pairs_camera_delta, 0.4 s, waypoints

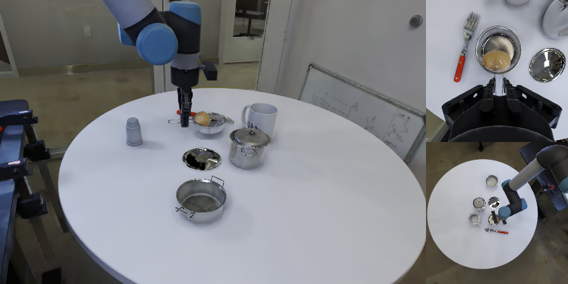R -82 -67 834, -6 85 52, 17 52 -84, 19. Camera 428, 6 -85 -52

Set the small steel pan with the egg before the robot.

position x=-48 y=-63 z=-105 rotation rx=+0.1 ry=+0.2 rz=-0.3 grip=-19
